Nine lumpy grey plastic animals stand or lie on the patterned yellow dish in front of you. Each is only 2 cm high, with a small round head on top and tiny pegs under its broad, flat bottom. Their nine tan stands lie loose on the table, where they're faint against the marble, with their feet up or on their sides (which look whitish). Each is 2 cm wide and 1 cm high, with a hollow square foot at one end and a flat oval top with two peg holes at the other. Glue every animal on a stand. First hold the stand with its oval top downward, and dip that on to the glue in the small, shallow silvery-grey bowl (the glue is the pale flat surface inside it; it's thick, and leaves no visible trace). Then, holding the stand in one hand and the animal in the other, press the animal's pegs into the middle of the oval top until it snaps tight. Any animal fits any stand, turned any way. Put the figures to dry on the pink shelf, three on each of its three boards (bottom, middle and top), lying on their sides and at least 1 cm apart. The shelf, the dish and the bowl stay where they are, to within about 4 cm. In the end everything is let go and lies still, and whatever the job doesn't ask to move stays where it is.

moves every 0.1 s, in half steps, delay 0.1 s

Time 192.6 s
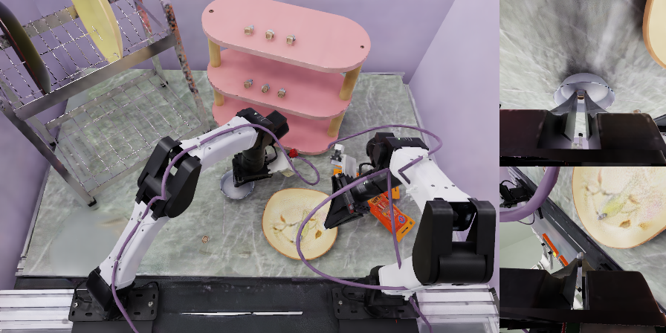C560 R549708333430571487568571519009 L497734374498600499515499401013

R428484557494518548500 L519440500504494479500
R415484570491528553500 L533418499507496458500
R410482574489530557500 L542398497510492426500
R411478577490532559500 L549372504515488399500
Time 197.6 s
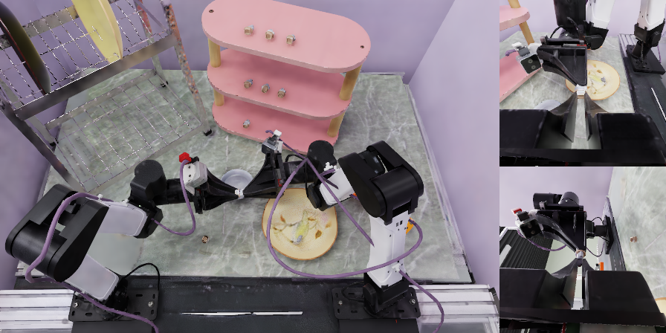C560 R500701351401500488500600500009 L497700349599501512512499401013

R489502498
R489502498
R489502498
R489502498
R489502498
R491500499
R491500499 L502496501
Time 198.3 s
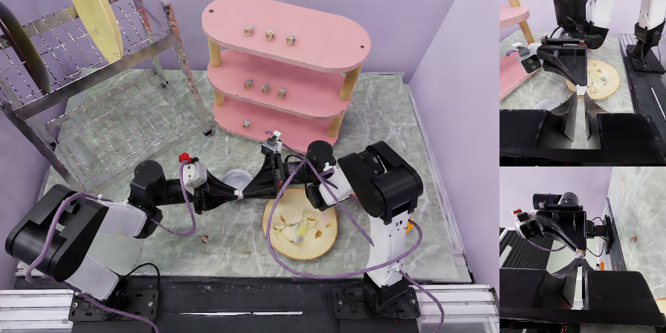C560 R500702351401500489500600499009 L497700349599501512512498401013

R493498500 L502496501
R493498500 L502496501
R493498500 L502496501
R494498499 L502496501
R494498499 L502496501
R494498499 L502496501
R494498499 L502496501
R494498499 L502496501
R494498499 L503496499
R494498499502500501524 L503496499
R494498499502500501524 L503496499
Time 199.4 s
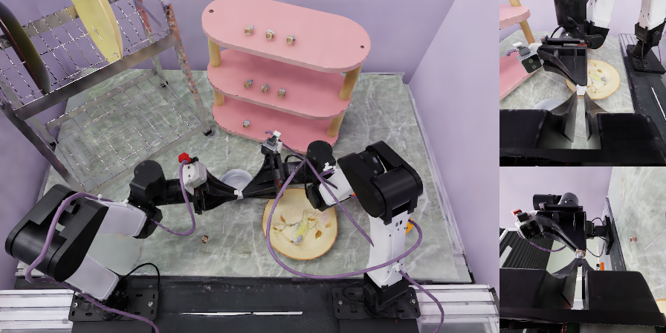C560 R500702351401500489500600498010 L496700349599501512512498401013

R494498499502500501520 L502496501
R506500506 L502496501
R512500512 L502496501
R511500509 L502496501
